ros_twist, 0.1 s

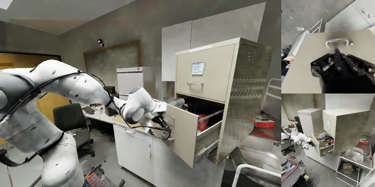R 436 -340 268, 47 -35 -81, 60 80 0, 0. Camera -85 -494 639, 81 54 -24, 54 -84 -5

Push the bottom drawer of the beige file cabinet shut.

twist: {linear: {x: 0.167, y: -0.092, z: 0.000}, angular: {x: -0.01, y: 0.03, z: -0.02}}
gripper: {position: 0.000}
